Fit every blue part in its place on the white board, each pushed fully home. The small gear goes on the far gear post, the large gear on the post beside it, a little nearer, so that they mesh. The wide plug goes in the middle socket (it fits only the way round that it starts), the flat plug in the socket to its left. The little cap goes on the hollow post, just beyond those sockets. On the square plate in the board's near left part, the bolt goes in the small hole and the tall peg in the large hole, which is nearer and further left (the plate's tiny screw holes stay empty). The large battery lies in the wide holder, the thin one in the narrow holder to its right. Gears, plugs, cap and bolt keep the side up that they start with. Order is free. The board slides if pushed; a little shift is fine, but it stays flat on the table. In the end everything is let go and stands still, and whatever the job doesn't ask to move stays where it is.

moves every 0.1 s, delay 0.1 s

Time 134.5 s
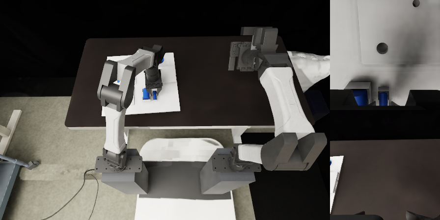C562 R576657380491567574600507505073 L492710379501600508599498513021

L501495501
L500495501
L500495501
L501495502
L501490502
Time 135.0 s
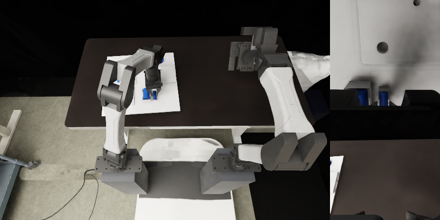C562 R576657380491567574600507505073 L492710379501600507599498513021

L500485502
L500478501
L499473499500500499500
L499471504502500499500
L499471508504501499500
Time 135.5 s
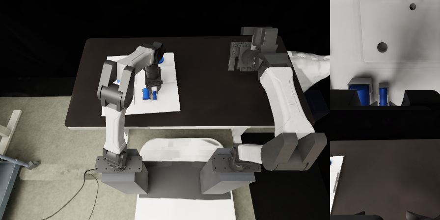C562 R576657380491567574600507505073 L492705380501600507599498513021

L499474518507503499500
L499477525509505499500
L499481536513506499500
L498487542514507499500
L498496536511506500500
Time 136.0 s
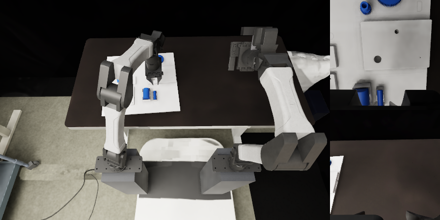C562 R576657380491567574600507505073 L493694391505598521600493506021

L498502540512506501527
L499506543513507501527
L499506543513507501515
L499503549515507501500
L499501552516507501500
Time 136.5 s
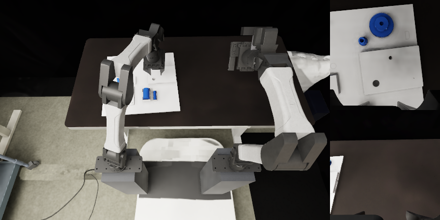C562 R576657380491567574600507505073 L493694402508594532600492498046

L500501550515507501500
L500502550516507501500
L500504551516508500500
L500505545514507500500
L500508544514506500500
